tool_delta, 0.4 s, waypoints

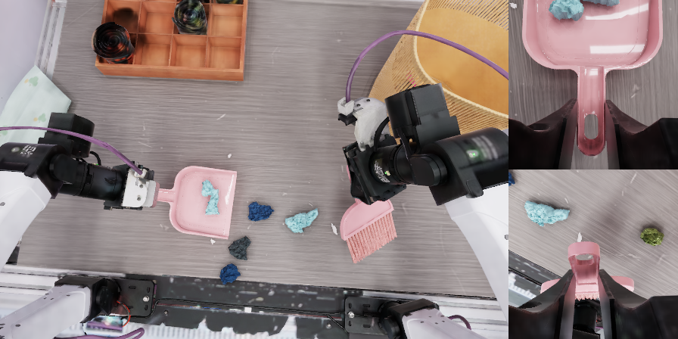R 190 583 76, -27 96 13, 86 18 48, 22. L -201 653 70, 73 68 -9, -12 -1 -99, 25. Camera 751, 0 98 18, 100 0 0

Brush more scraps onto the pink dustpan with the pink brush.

R502479470515536472478 L500500500500500500475
